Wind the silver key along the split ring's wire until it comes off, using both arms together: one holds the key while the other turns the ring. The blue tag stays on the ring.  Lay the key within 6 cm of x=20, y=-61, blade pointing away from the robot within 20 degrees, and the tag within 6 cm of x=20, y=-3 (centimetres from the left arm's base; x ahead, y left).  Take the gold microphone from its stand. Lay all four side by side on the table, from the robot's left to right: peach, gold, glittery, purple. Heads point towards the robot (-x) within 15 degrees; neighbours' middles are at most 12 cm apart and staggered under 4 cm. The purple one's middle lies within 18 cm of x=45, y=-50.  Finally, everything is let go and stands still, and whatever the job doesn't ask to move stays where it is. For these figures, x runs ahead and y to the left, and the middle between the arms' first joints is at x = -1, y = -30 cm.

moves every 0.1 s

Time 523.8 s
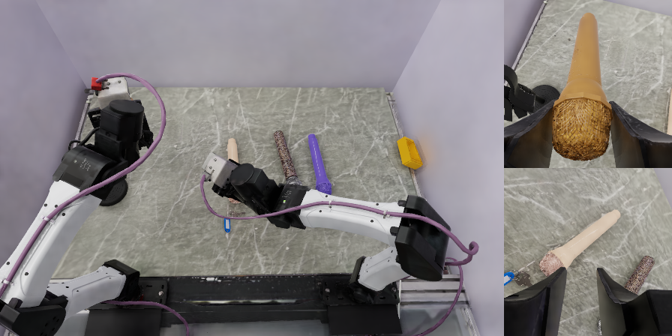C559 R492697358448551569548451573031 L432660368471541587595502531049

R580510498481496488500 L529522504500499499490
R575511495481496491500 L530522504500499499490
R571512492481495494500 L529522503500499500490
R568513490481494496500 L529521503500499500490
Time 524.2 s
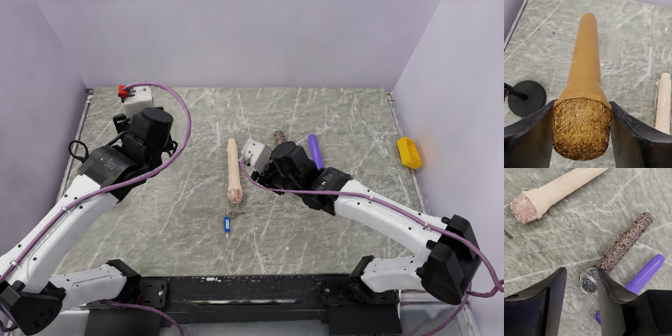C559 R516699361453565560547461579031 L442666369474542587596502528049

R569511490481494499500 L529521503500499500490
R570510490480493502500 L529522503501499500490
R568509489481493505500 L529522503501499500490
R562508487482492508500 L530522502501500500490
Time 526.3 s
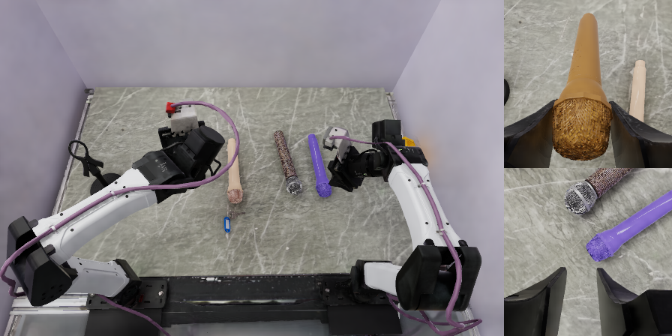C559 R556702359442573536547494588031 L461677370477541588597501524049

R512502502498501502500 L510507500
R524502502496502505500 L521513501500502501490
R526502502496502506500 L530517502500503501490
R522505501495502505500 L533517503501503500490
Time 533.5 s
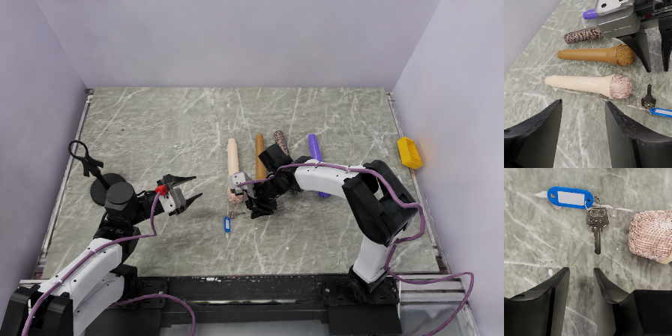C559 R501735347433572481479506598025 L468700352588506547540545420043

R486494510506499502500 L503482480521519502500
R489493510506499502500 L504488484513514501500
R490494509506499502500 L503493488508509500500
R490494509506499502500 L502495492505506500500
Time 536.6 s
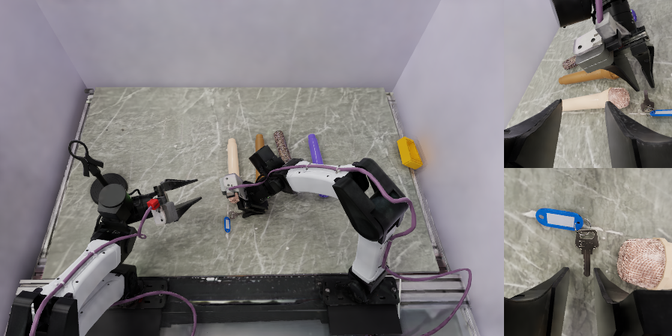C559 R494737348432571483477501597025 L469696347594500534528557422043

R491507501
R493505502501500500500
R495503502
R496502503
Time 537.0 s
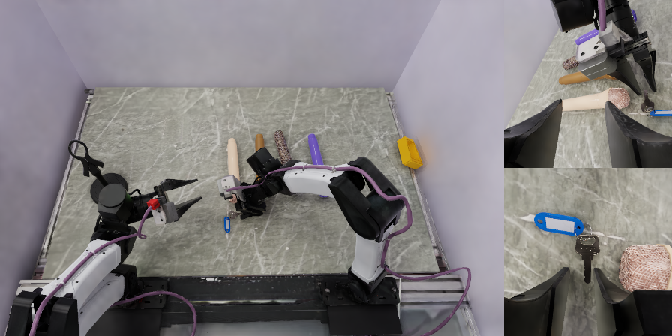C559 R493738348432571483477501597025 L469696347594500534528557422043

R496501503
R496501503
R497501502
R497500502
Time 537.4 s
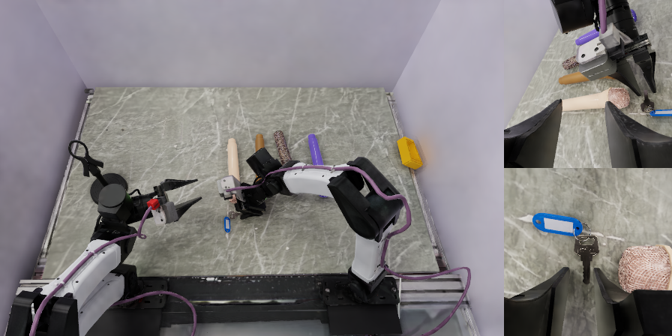C559 R493739348432571483477501597025 L469696347594500534528557422043

R498501502
R498502501
R500505501
R501506500
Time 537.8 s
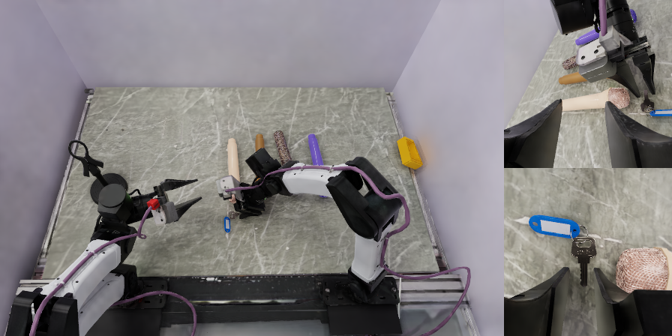C559 R492739348432571484477500597025 L469696347594500534528557422043

R502508498
R504510497
R505511496
R507513494
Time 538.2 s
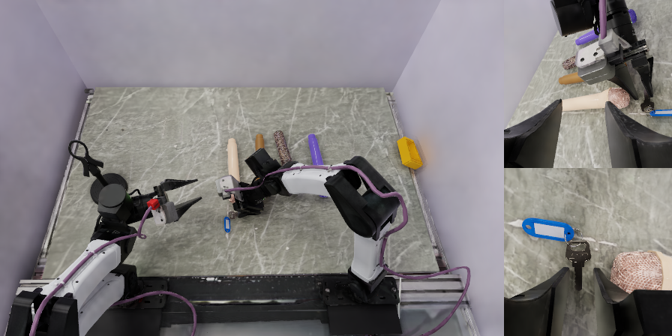C559 R491740349431571485477498597025 L469696347594500534528557422043

R508515493
R509516492
R510517491497500498500
R500500500500500500500
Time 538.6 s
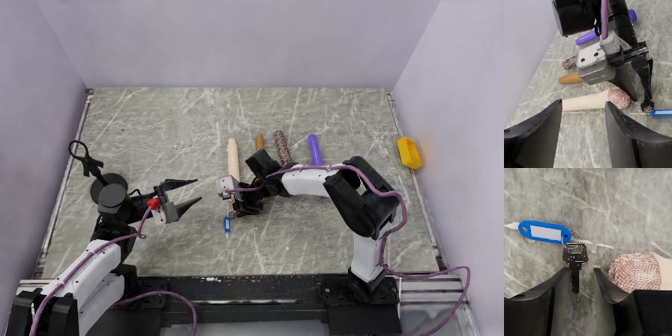C559 R491740350429569486477497597025 L469696347594500534528557422043

R500500500
hold
hold
R502502498
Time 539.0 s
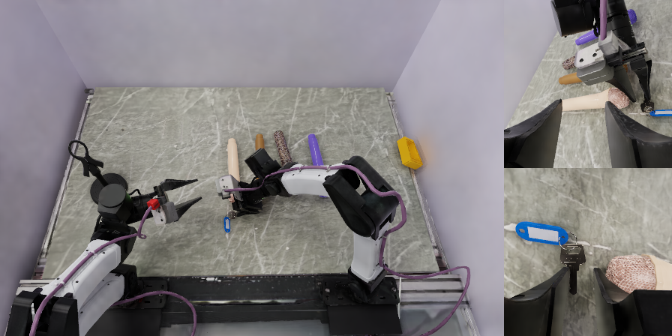C559 R490740350429569486477496597025 L469696347594500534528557422043

R502503497
R502503497
R502502498
R502502498
R502502498
R502502498
R502502498
R502502498
R502502498
R502502498
R502502498
R502502498
R502502498
R502502498
R502502498
R502502498
R502502498
R502502498
R501502499
R501501499
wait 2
R501501499500500501476
R501501499500500501476
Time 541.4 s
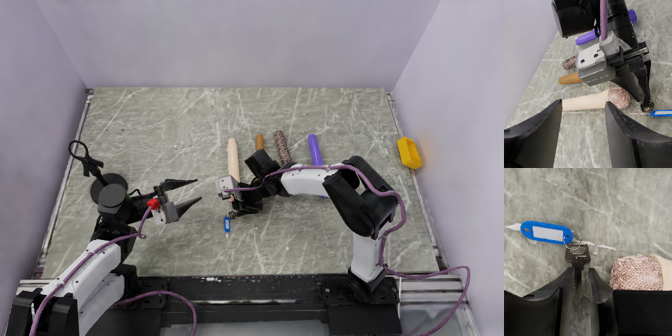C559 R490740349430569485477498597011 L469696347594500534528557422043

R501501502501500500486
R501501503502500500495
R501501503502501500495
R501501503502501500495
R501501503
R501501503
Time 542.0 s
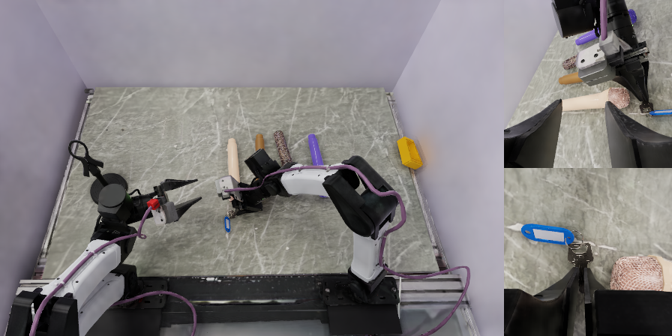C559 R490740349430569484477498597007 L469696347594500534528557422043

R501501502
R501501502
R501501502
R502501501
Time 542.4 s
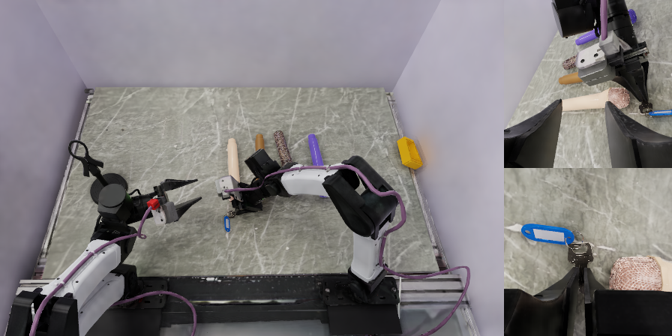C559 R490740349429569485477498597007 L469696347594500534528557422043

R502501501
R502501501
R502495501
R502489501
R502475501
R502461501
R501447503505500502495
R496434508511498506495
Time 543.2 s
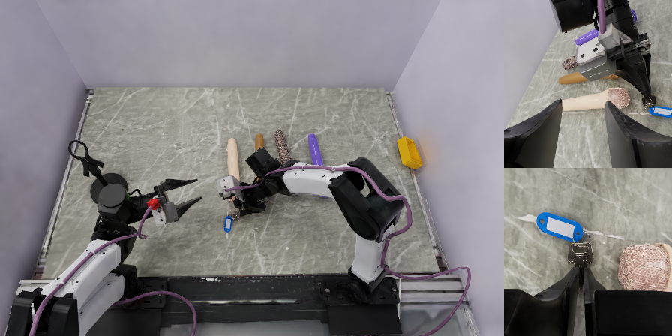C559 R493736348433573485478500598007 L469696347594500534528557422043

R494430512522495512495
R496433513530493515495
R498441513536492517495
R501451511540492517495
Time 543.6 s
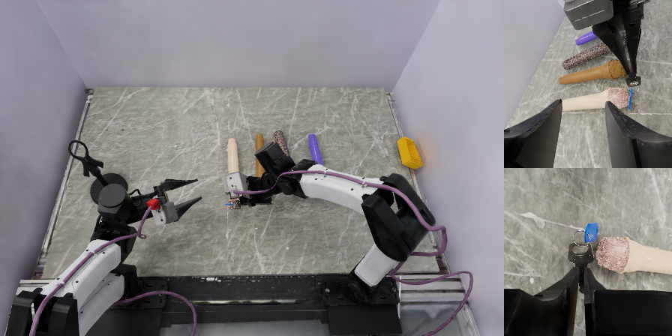C559 R495723350428569496475480595007 L469696347594500534528557422043

R498453514543492518495
R495450518546493519495
R493443521548494520495
R492439522550495521495
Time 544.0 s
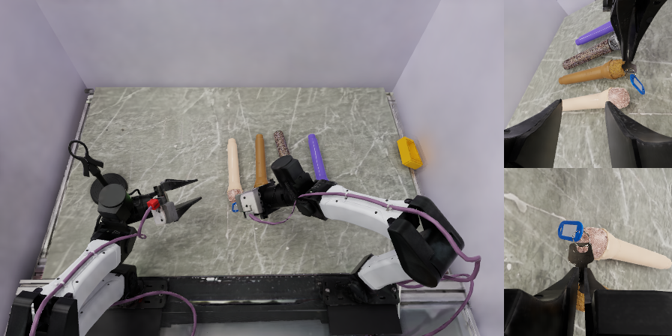C559 R500718350421560515473444578007 L469696347594500534528557422043

R492436522551497521495 L505500502
R493434521551498521495 L511500504
R494432521551500521495 L518500507
R496428520550501521495 L524498510
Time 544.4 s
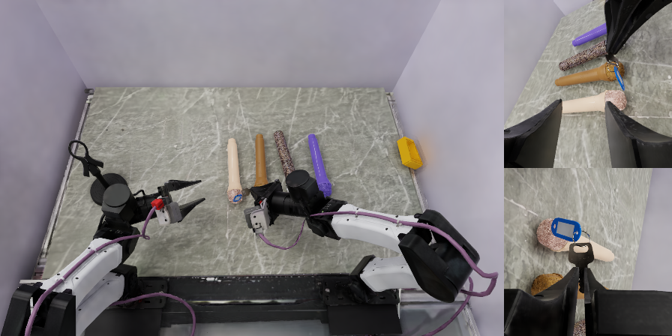C559 R501713354416543533477417550007 L472698347595502532526555421043

R496429518546502520495 L526494514
R497429515542502520495 L526487518505497499500
R496434512535502518495 L526481520507497498500
R496443508528502515495 L526479520508497498500
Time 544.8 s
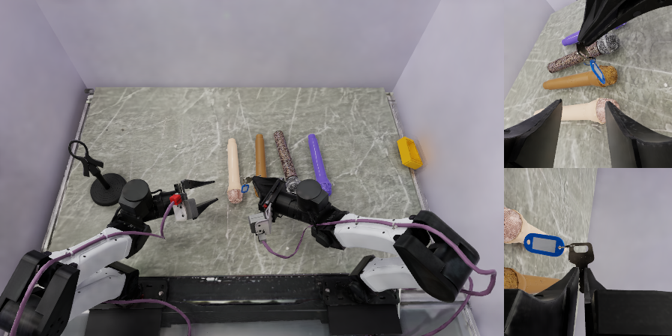C559 R502704357413523544486404523007 L480701349595505531524553418043

R495454505520501512495 L527481520507497498500
R495462503514500510495 L527482519507497497500
R496468502510499509495 L523482516506497497500
R496472501508499508495 L518482514506497497500
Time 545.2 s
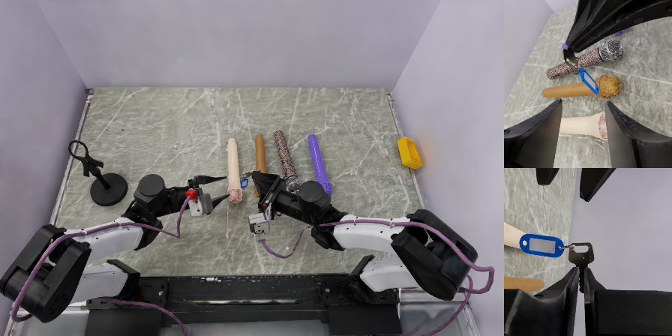C559 R502699358413516547490402515007 L487701352594506532524553419043

R496474500507499507495 L511480511507498497500
R497477501506499507495 L508481509506498497500
R498481500505499505495 L505483507505499497500
R498484500504499504495 L505485505505500497500
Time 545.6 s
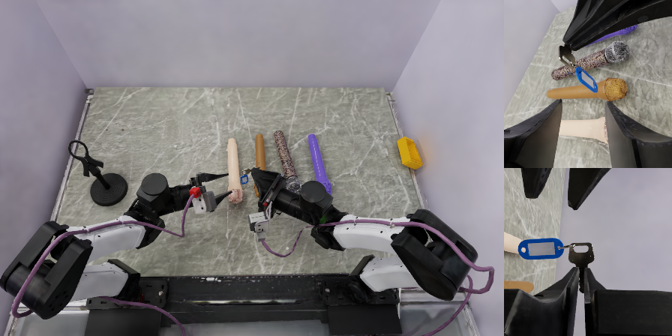C559 R501696358412510547494401510007 L488700354594505534526554420043

R498490500502500503495 L506485504505501497500
R499492500 L506485504505501497500
R499494500 L505486503504501497500
R499496500 L503490502503500498500
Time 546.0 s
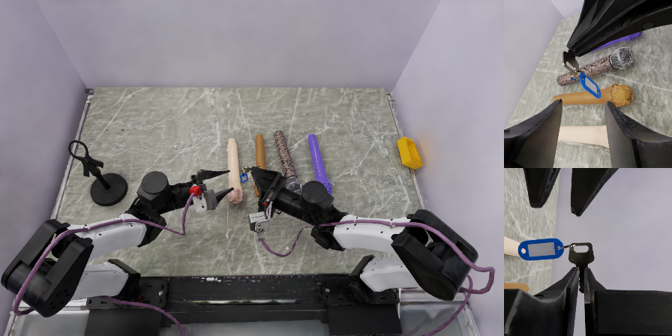C559 R501694358412508547496400509007 L490697355594502534527556422043

R499497500 L502495500
L501499500
hold
hold
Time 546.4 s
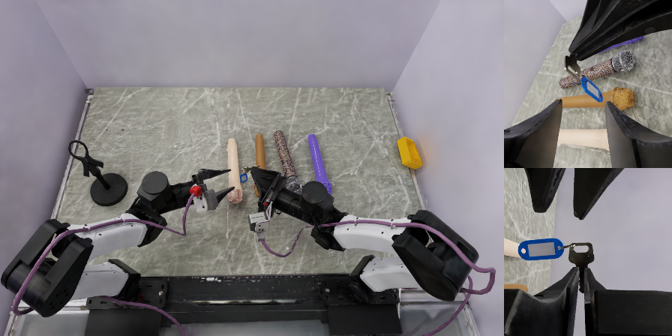C559 R501693358412508547496400508007 L490696355594501534527557423043

hold
L500500502496501499500
L502500504492502498500
L504500507485503495500
L506503508478505494500
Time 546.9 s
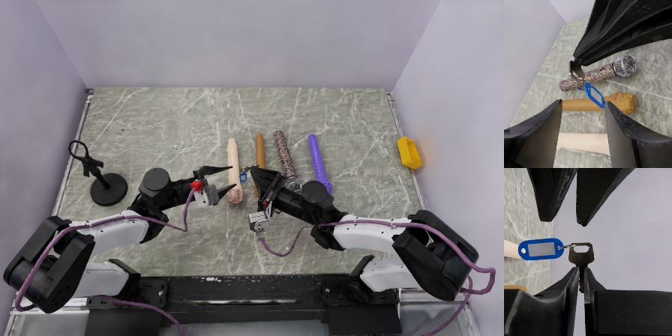C559 R500693358412507547496400508007 L491695357594500534529552420043

L508505505479505494500
L510504503484504495500
L512503499489504497500
L513502500493503498500
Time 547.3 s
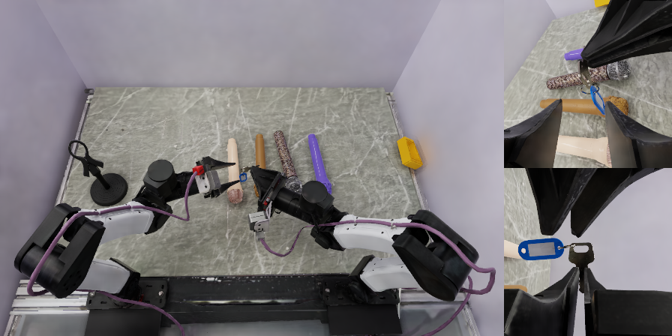C559 R500693358412507547497400509007 L494696360595501533529540413043

L514500499496503499493
L513501499497502499493
L508502499497501500495
L504503500
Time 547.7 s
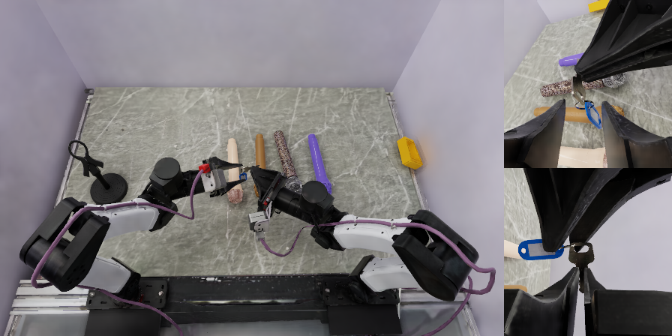C559 R500693358412507547497400509007 L497695359595501530527539412036

L501502500
L500503499
L500504499497500500500
L500504499497500500500
L500504499
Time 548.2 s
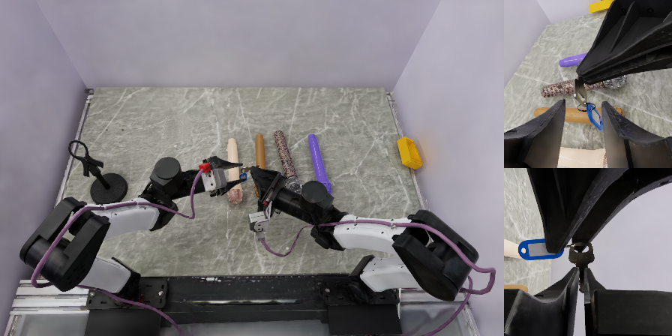C559 R500693358412508547496400509007 L498695359595501530527539412036

L500503499
L500503499
L500502499
L500502499
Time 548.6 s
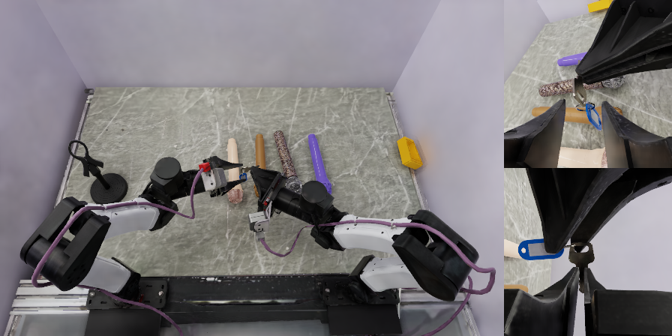C559 R500693358412508547496400509007 L498696359595501530527537411036

L500502499
L500502499
L500502500
L500502500
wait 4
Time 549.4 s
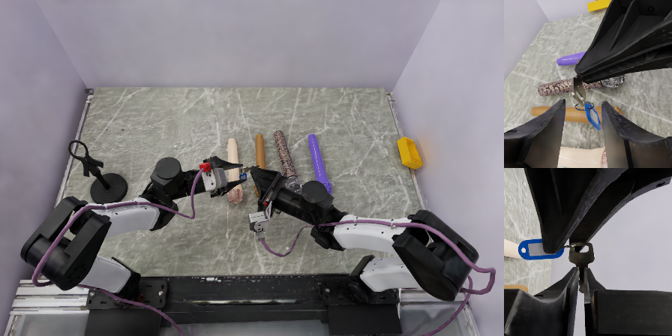C559 R500693358412508547496400509007 L498696359595501530527537411036

L500501499500500500472
L500500499500500500472
L500501499500500500481
L499500500500500500490
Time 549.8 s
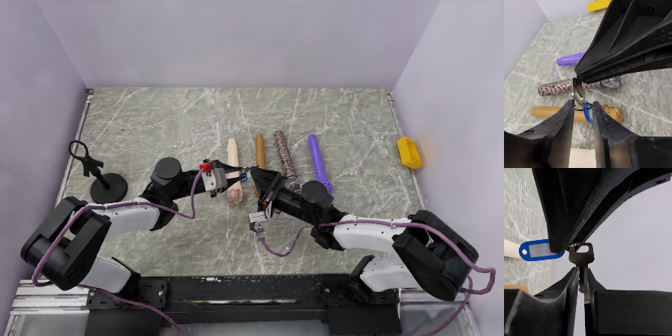C559 R500693358412508547496400509007 L498696359595501530527537411019

L499500500500500500490
L499500500500500500490
L500500499504499501490
L500500499508498503490
L500500498515497505490
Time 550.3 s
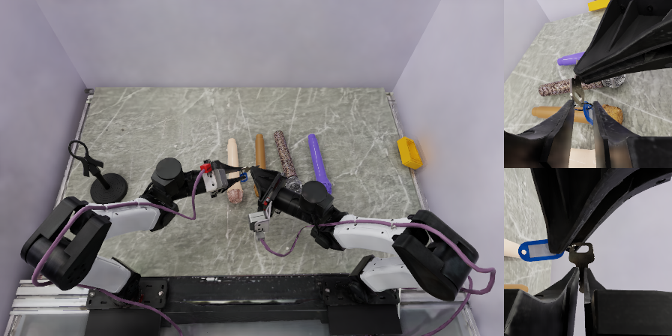C559 R501693358412508547496400509007 L498696359595502531528539412019

L499499498521496507490
L497499497520497506490
R500497500 L496497497517497505490
R501497501 L495496497512499503490
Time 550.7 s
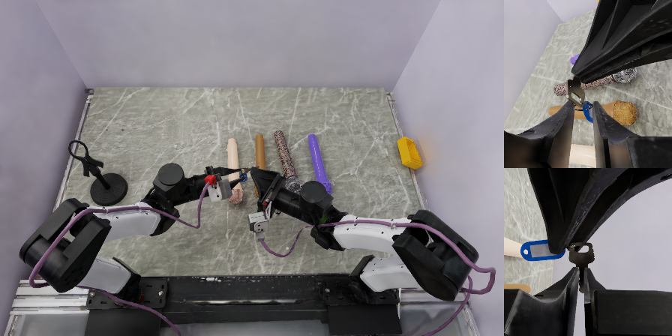C559 R500694358412509547495401510007 L498697359594502534528552419019

R501497501 L494496497508499502490
R501497501 L495496497505500501490
R501497501 L495497497504500501490
R501497501 L496497498503500501490
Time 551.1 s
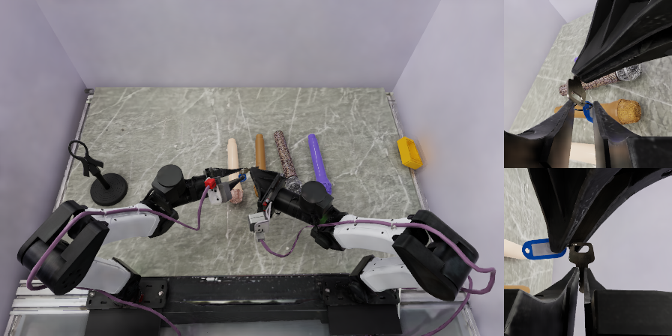C559 R500694358412508546496401509007 L497696359594502535528556422019

R501498501 L496498498
L497498498
L497499498
L497500498
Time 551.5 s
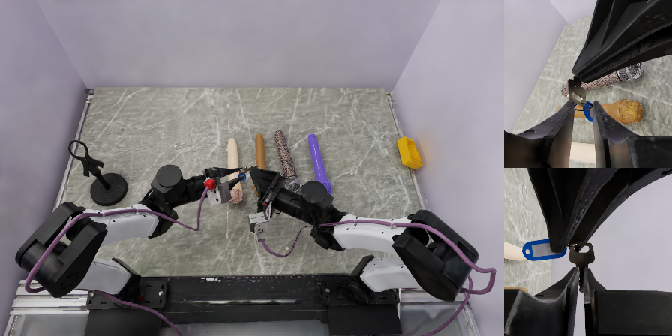C559 R500693357411507545496400509007 L497696359594501535528558423019

L498501499
R501501502 L498502499
R502501502 L499502500
R502501502
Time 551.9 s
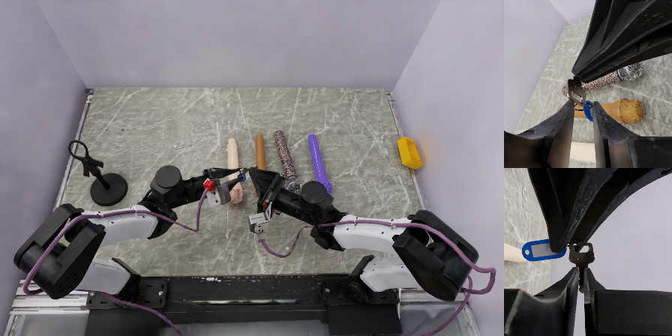C559 R500693357411507545496400509006 L497696358594501535527559424019

R502501502
R502501502
R502501502
R502501502
R502501502
R502501502
R502501502
R502501502
R502501502
R501501502
R501501502
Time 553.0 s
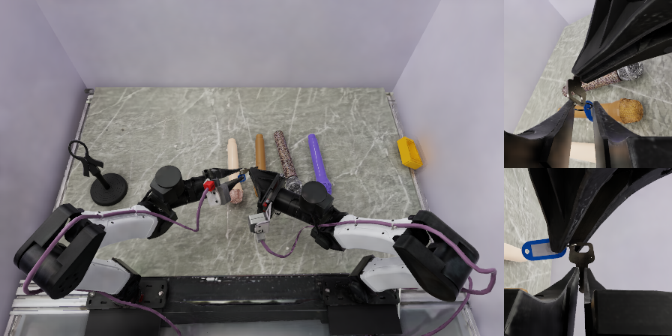C559 R500693357411507545496400509006 L497696358594501534527559424019

R501501502
R501501502
R501501502
R501501502 L500501500496500498490
R501501502 L500500500492500497490
R501501502 L500500501481500493490
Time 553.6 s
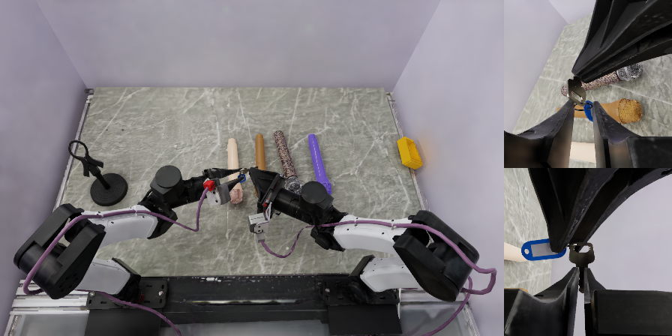C559 R500693357411508545496400509006 L497696358594501534527558423019

R501500502 L499500502471500489490
R501500502 L499499504460501485490
R502499503 L499498507453500483490
R502500503 L500498508448500482490
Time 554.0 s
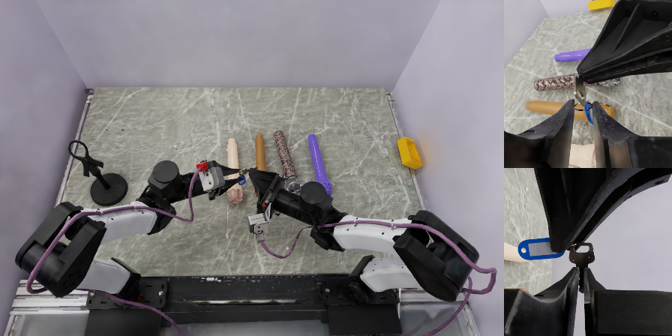C559 R499693357411508545496401509006 L496696358594501533531531410019

R502500503 L500499508446499481490
R502500502 L499499507445498481490
L498499507444498480490
L498499507446498481490
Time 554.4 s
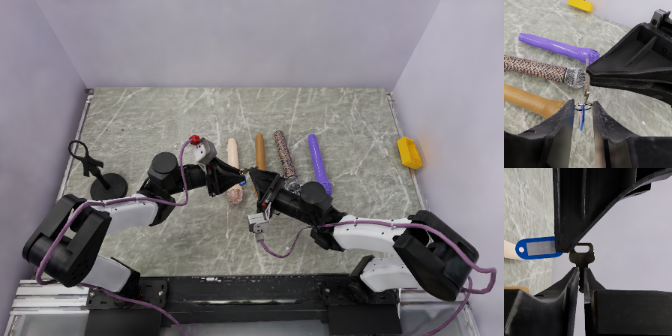C559 R500694357412508546496401509006 L497696358595502532532480407019

L499499508449498482490
L499498508456498484490
R500498500 L500498507462498486490
R500497500 L500497506472498489490
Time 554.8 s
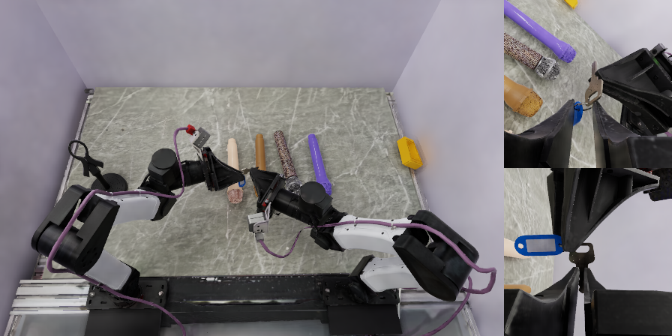C559 R500694358412509547495401510006 L497696359594502533527435429019

R500497500 L501496506480499492490
R499496500 L500496506488499495490
R499496500 L500495507493499496490
R499496500 L500495507497499497490
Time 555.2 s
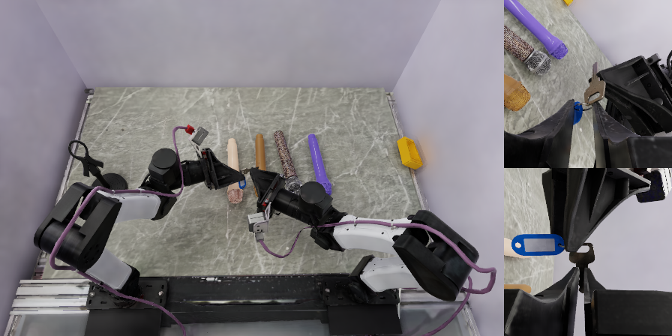C559 R500694358412509547495401510006 L497696359594503533524425438019

R499496499 L500495507
R499496499 L500495507500499498519
R499496499 L500495507500499499519
R499497499 L500496506501499499516
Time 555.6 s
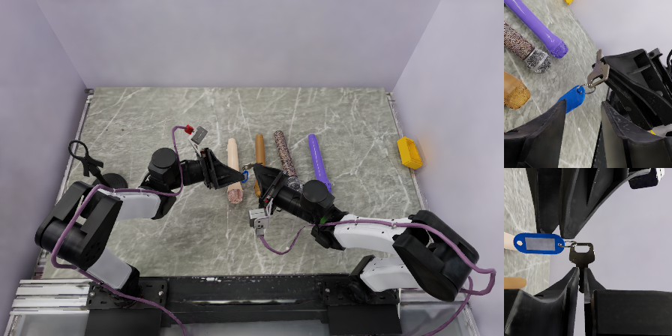C559 R503693361415507552497400508006 L496697360594504534524423441036

R491501490500493499495 L502494505
R488505487499491498495 L503492504503500499500
R489505487499492498495 L502492503503500499500
R491506489498493498495 L501494502
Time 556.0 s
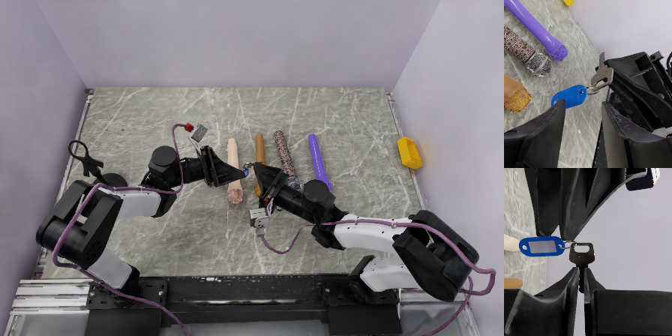C559 R502692360414506550498400507006 L496696361594503534524423440036

R493506492498495498495 L501497500505500501500
R496505495498497498495 L501498499508500502500
R498505498 L502498498519500506500
R500503499 L502497497529499509500
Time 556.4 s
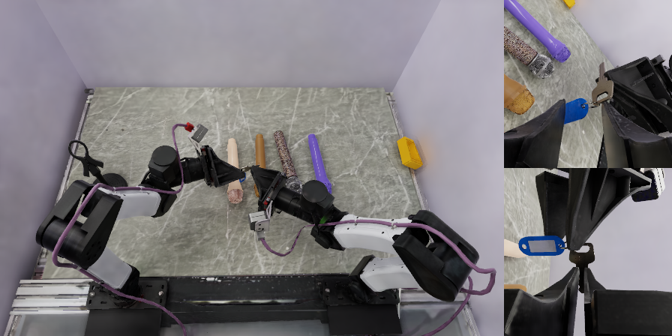C559 R501693358412507547496400508006 L496696361594503534525426438036

L503497496540499513500
L502496495547499516500
R501498501 L500499496551498518500
R501497501 L498505497551497520500
